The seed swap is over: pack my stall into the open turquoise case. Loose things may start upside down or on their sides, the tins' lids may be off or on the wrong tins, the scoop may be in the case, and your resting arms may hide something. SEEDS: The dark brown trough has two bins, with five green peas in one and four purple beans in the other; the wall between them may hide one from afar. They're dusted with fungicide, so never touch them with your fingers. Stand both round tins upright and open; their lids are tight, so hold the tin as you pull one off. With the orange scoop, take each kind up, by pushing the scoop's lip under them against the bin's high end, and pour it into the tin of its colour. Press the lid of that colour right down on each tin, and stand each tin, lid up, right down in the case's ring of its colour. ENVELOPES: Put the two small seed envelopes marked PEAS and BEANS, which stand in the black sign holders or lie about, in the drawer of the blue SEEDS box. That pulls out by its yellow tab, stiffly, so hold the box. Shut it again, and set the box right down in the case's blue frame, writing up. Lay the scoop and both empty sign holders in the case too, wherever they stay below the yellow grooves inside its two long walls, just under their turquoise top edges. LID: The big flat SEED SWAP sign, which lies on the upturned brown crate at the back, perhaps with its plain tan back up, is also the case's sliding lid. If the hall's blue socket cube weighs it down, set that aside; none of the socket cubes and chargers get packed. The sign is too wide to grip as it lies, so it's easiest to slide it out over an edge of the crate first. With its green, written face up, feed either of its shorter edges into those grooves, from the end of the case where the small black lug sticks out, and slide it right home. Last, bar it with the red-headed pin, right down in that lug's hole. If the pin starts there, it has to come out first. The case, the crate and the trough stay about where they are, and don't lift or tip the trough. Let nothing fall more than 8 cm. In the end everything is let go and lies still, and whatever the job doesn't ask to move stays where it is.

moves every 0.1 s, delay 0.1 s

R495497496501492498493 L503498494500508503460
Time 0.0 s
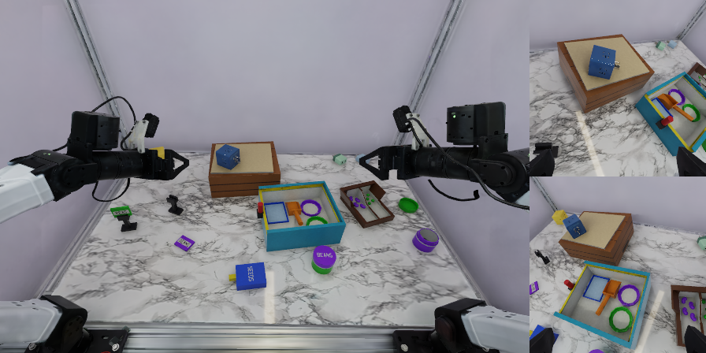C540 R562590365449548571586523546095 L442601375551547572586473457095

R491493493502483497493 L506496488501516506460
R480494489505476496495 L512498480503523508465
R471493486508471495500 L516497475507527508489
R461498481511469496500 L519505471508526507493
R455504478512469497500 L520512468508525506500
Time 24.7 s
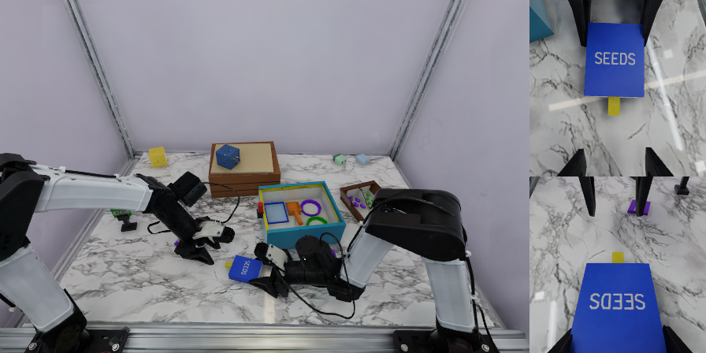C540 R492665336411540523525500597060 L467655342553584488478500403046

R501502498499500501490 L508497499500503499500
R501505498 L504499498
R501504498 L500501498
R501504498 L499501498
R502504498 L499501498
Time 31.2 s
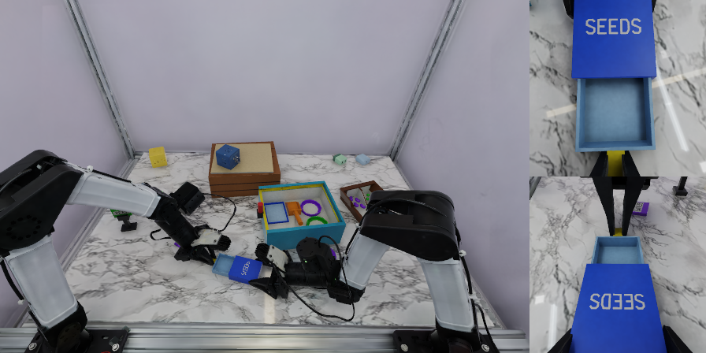C540 R492665336411538524526500596060 L464665344554582484473499404011

L478501506501500503490
L479501505501500503490
L482501505501500503490
L485501504501500503490
L486501503501500503490
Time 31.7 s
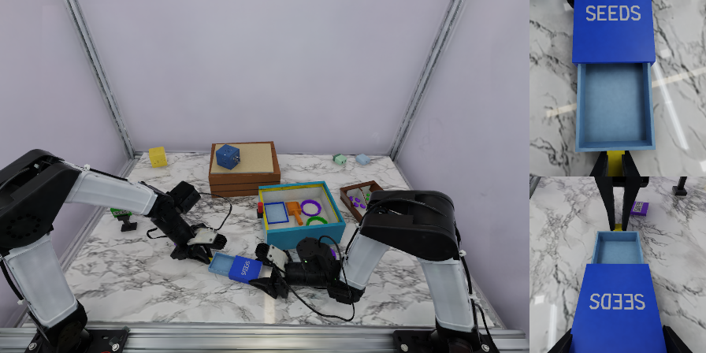C540 R492665336411538524527500596060 L461665345554582484473499404011

L487501503501500503490
L487501503501500503490
L488501502501500503490
L491501501501500503490
L493501501
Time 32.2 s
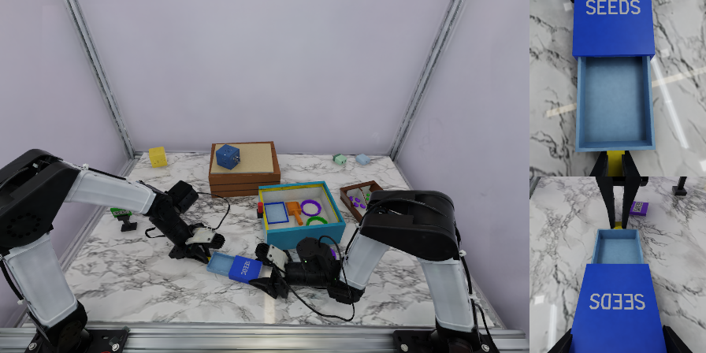C540 R492665336411538524527500596060 L460665345554582484473499404012

L493501502
L493501501
L493500501
L493500502
L493501501
L493501501
L493500502
L493500501
L493501501
L498501500
L502501499
L502501499
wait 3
L501501498500500503519
L501501498500500503519
L500501499500500503517
L505497498
L506496498498500497500
L506496499499500497500
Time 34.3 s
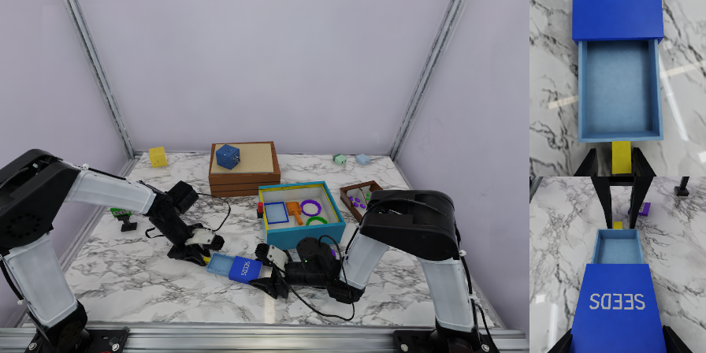C540 R492665336410538523525500597060 L458667346550585486473500404028

L499488499500498496500
L492481498502497495500
L484470500502495496500
L479462501502495496500
L482469506499487500500
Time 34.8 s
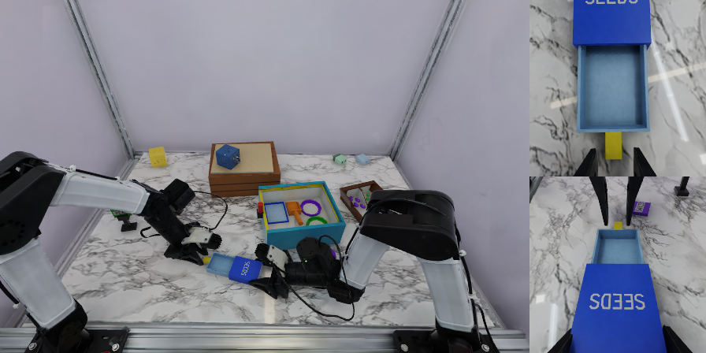C540 R492665336410538523525500597060 L456660345552585490476503403028

L488478507497482504500
L493485508495478507500
L494486511495475509500
L493485513495473509540
L492485514496473509540
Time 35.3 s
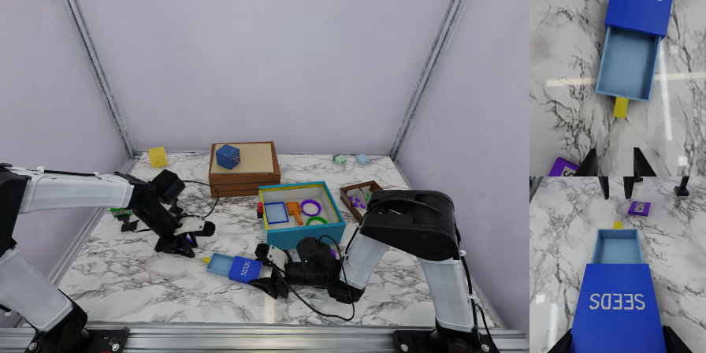C540 R492665336410538523525500597060 L451656347543590497503495400055

L490486516496472509530
L489487517496472509507
L488489518496472509500
L486490519496472509500
L486494518495473510500
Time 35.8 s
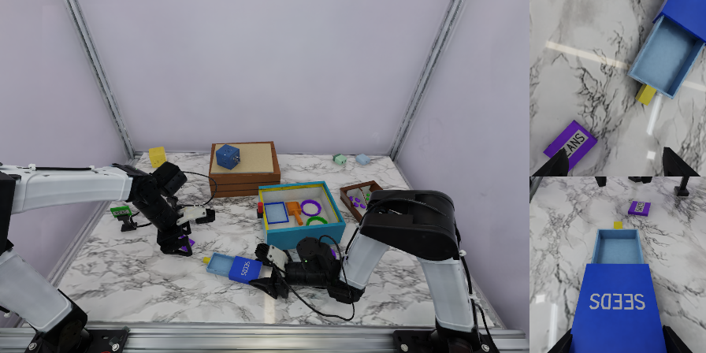C540 R492665336410538523525500597060 L447653352533594504532493406073

L485497518494472510500
L485501517494473511500
L485502516494472511500
L486502515494472511500
L487502515495473510500
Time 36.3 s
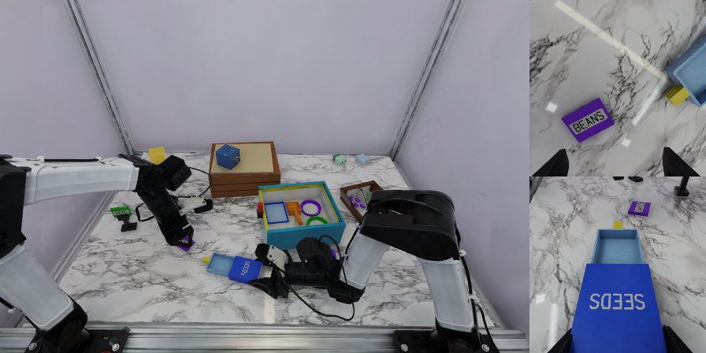C540 R492665336410538523525500597060 L443652356518598505560493420073

L490502511496479507500
L491503509496479507500
L492504509496478508500
L495503509497483506500
L498504509498484506500
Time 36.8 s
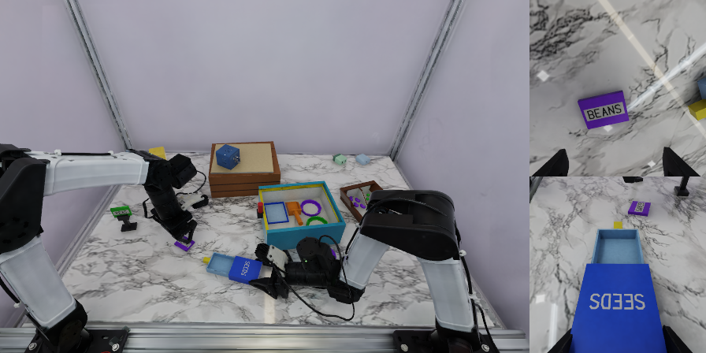C540 R492665336410538523525500597060 L440654359506600502579497439073

L499505509498485505500
L500504509498486505500
L501503508499490503500
L500501505500494502500
L500499504501497500500
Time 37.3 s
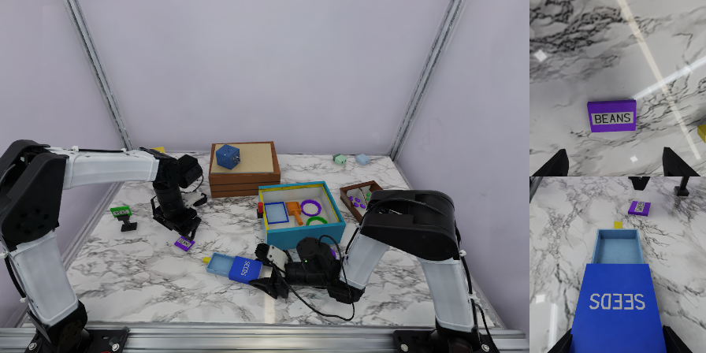C540 R492665336410538523525500597060 L440656361501600500586499449073

L500499504
L501499504
L501499504
L501499504
L501499504
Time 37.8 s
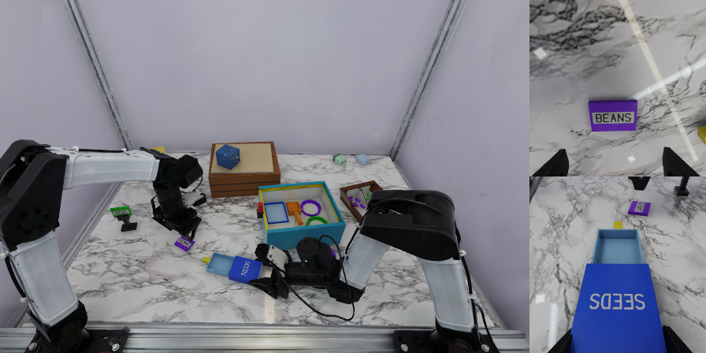C540 R492665336410538523525500597060 L440655361501600501587499450073

L500500502
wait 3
L500511502
L499519504501500500500
L499525505
L499524504501500499500
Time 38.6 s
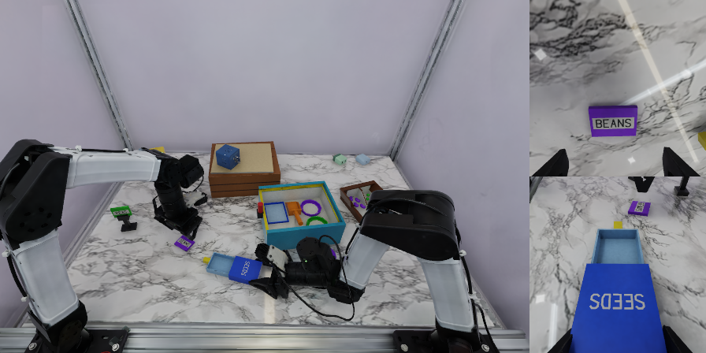C540 R492665336410538523525500597060 L440658362501600501587499450073

L498521502
L498518501
L497517500
L496516499
L496514499
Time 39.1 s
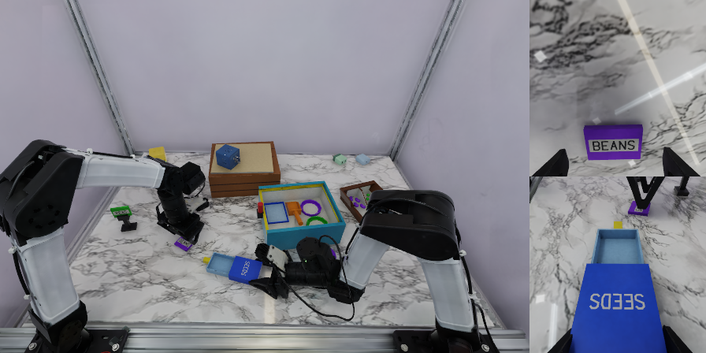C540 R492665336410538523525500597060 L440664362502600502587499450073

L496513498499499501500
L495514496
L494514495498499501500
L494511495
L495508496
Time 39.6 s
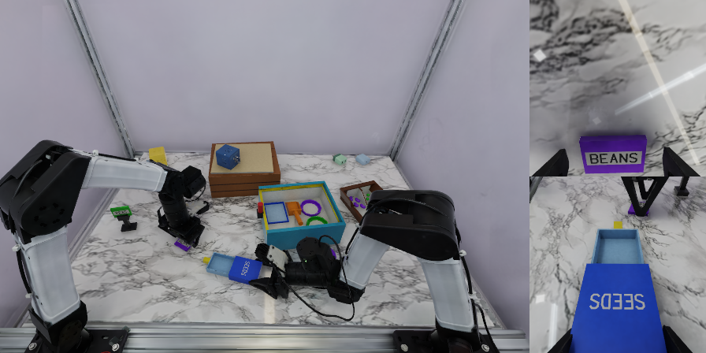C540 R492665336410538523525500597060 L440666362501600501587499450073

L496506497
L496506497
L496506497
L496505497
L497504499
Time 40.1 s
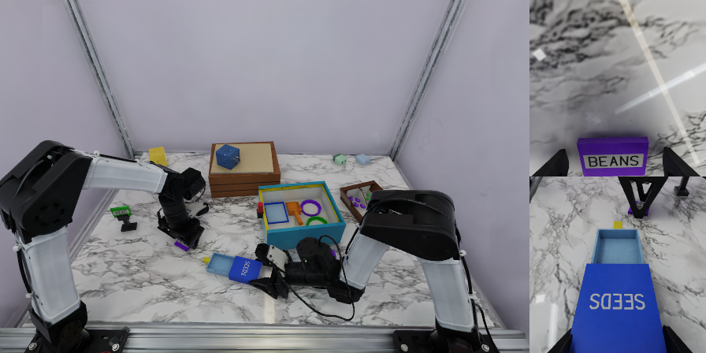C540 R492665336410538523525500597060 L440667361501600501587499450073

L497502500
L498502500
L498502500
L497502500
L497502500
L497502500
L497502500
L498502500
L497502500
L497502500
L497502500500500500470
L497502500500500500470
L498502499499500500481
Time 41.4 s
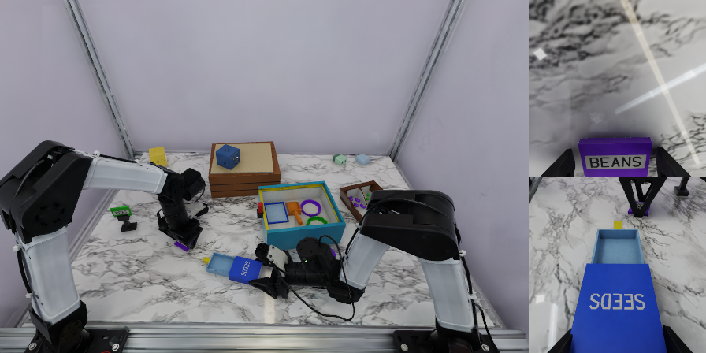C540 R492665336410538523525500597060 L439668362501600501587500450049

L499502498499500500495
L499502499499500500495
L499502499499500500495
L497497496498500501505
L495493493497500502500
L494482491496499502500
L494472489495498502500
L507457483496493501500
L524441481499490499500
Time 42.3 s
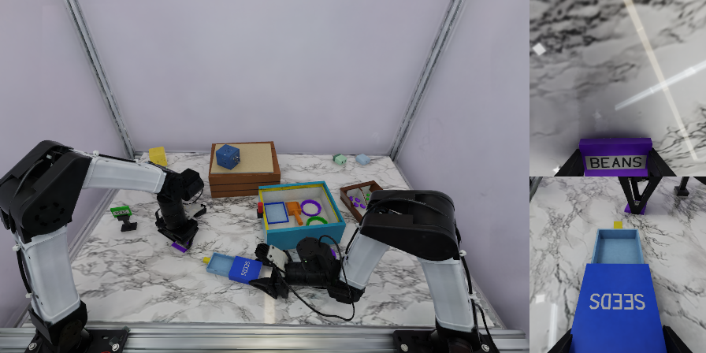C540 R492665336410538523525500597060 L437665359498600496589500454049

L540441482503489497500
L548448479504491496500
L546461476502491496500
L543471474501491497500
L544474476502491496500
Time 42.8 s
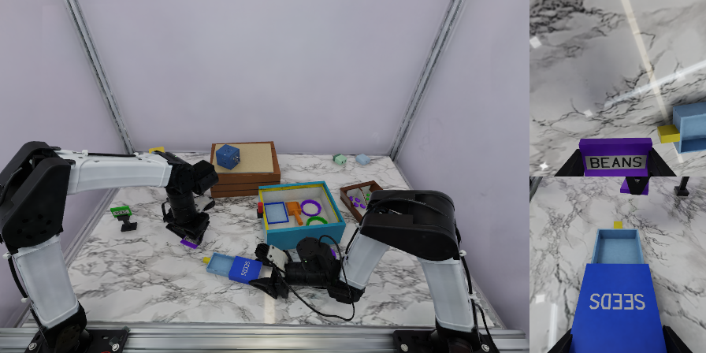C540 R492665336410538523525500597060 L452653352500600500592500461049

L547476476502491495500
L544485478502491495500
L539492481501491496500
L532499485500491497500
L529500489500492496500
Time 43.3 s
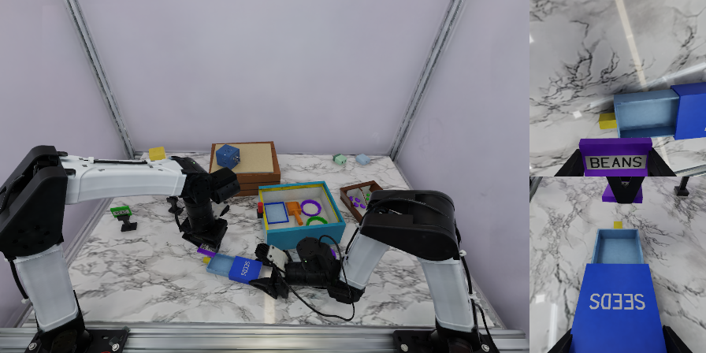C540 R492665336410538523525500597060 L463653345501600500595499467049

L529496493502494495500
L526492496503496494500
L522494497502497495500
L518496498502498496500
L515498499501499496500
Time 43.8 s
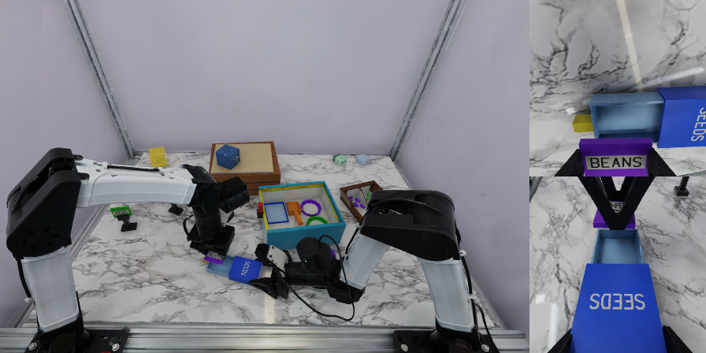C540 R492665336410538523525500597060 L467655343502600500596498474049

L513500497501500497500
L512501496501501497500
L510502495
L509501494
L509499494
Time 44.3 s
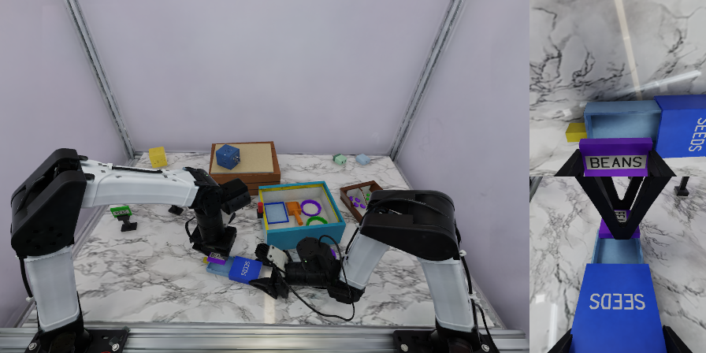C540 R492665336410538524526500597060 L468657343503600501597497474049

L509496495
L509496495
L508496494
L508496494
L507496495
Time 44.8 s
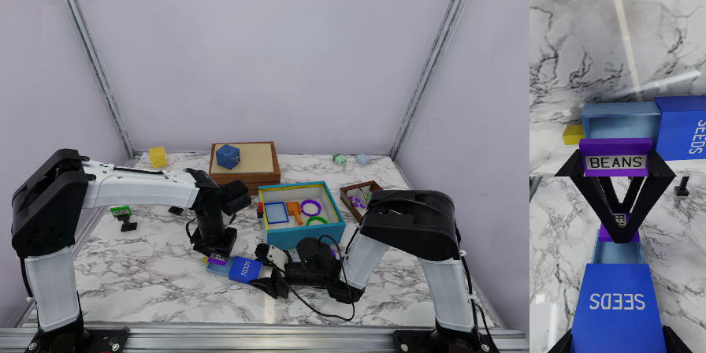C540 R492665336410538524526500597060 L469657343503600501596497473049

L506496498
L504496501
L503496502
L502496502
L502496502
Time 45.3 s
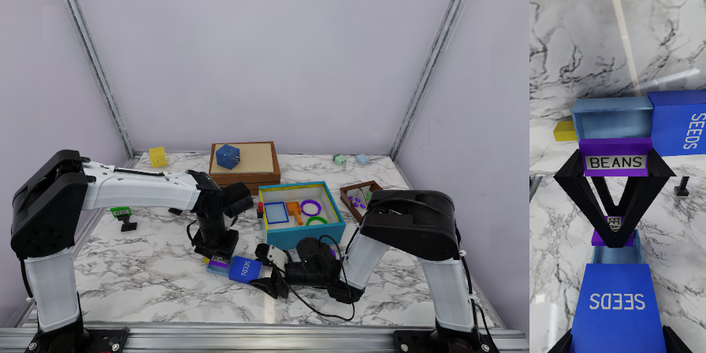C540 R492665336410538524526500597060 L470657341504600501596496473049

L502496502
L501497501
hold
hold
hold
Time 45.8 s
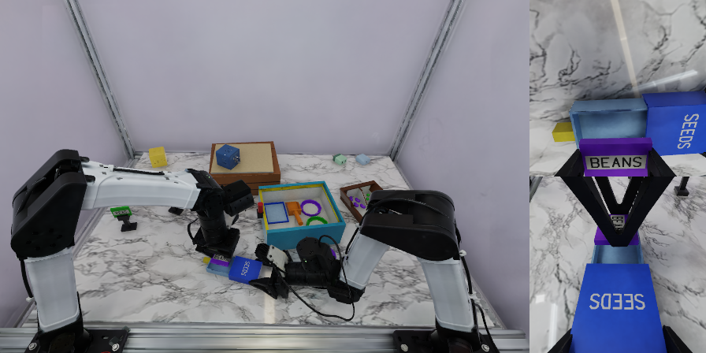C540 R492665336410538524526500597060 L471657342505600501596496473049

L497502500499499501500
L495505501499499502500
L496508502498499503500
L497512501498499504500
L497511500498499504500
L497508500498499503500
L498504500
L498503500
L497503500499500501514
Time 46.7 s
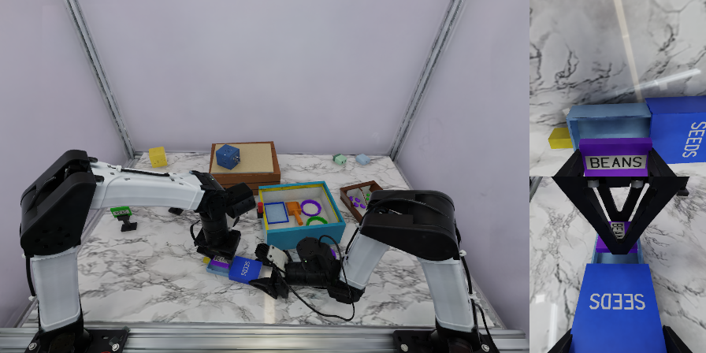C540 R492665336410538524526500597060 L471659342503600500596497473050

L497503500499500502509
L497503500499500501506
L497503500
L498502500
L498501500
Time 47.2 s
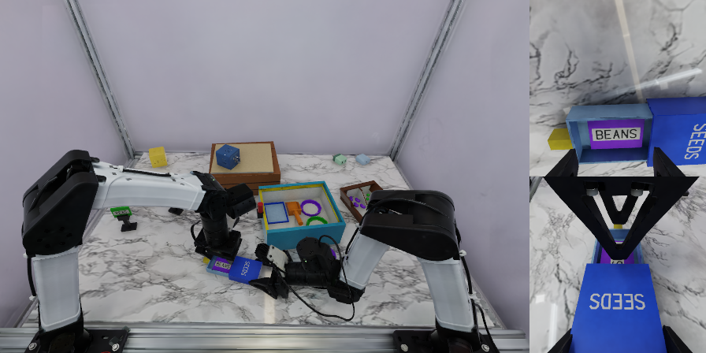C540 R492665336410538524526500597060 L471659342502600500596498473058

L498501500
L497490500502499498500
L495479500504499496500
L492465501509497496516
L487452503514494497516
L473449509520491498511
L458454513523489500500
L449467514522489501500
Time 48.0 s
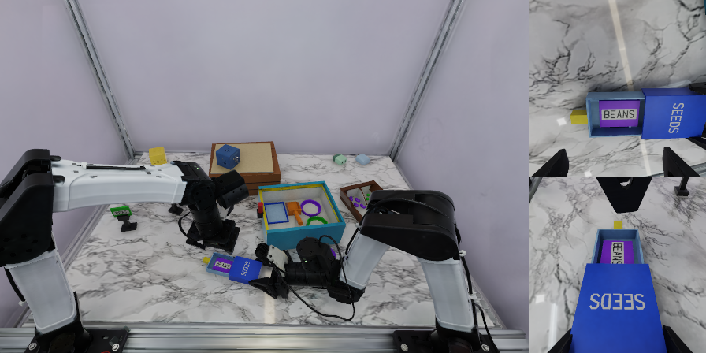C540 R492665336410538524526500597060 L467645343508599514597495478073

L447475516520490502500
L450481519517491502500
L454484520517492502500
L455485521517494501500
L457485520517496501500
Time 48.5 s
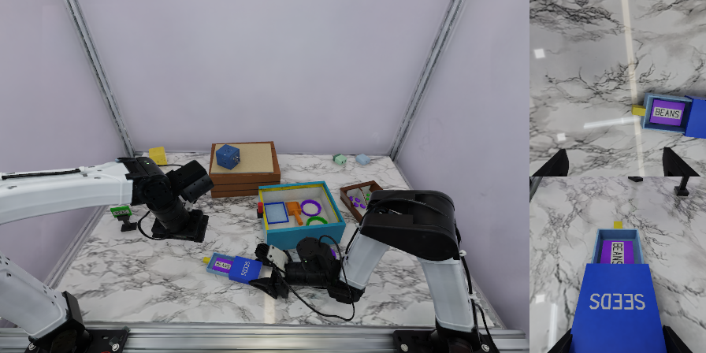C540 R492665336410538524526500597060 L445638347503595531600500491073

L457485522517497500500
L458485523517497500500
L459487523517498501500
L459488523517498501500
L459489524518498501500
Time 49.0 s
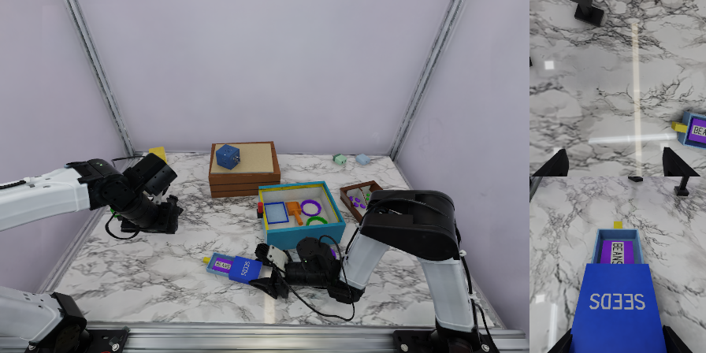C540 R492665336410538524526500597060 L430635352501591542600500497073

L459489524518497501500
L458490525518497502500
L459490526519497502500
L459491526519497502500
L474491521515500502500
